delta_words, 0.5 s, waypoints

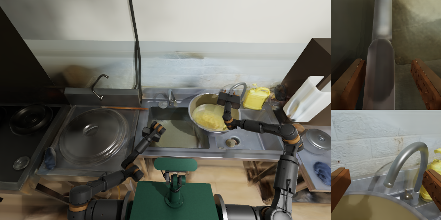R 452 823 850, 34 18 92, 94 1 -34, 55. L -130 1192 675, -17 98 12, 93 20 -30, 36. Camera 1381, 0 77 64, 100 1 0

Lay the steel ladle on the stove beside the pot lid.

R close 1 L left 1 down 3 tipaway 0 close 36
